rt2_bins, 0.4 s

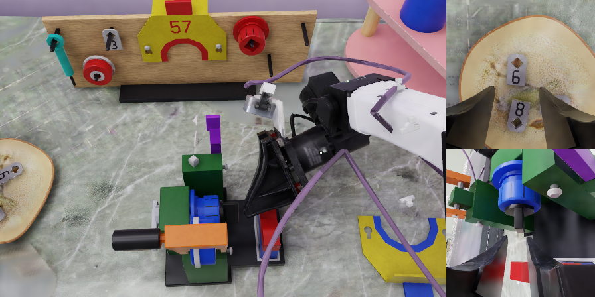R 262 -44 110, -35 90 -26, 67 5 -74, 23. L 349 409 63, 42 -57 -70, -81 -59 -1, 55. Camera 5 -10 706, 51 1 -86, 1 -100 -1

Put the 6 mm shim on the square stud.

0 128 128 128 128 128 128 185 133 127 118 132 126 121 121
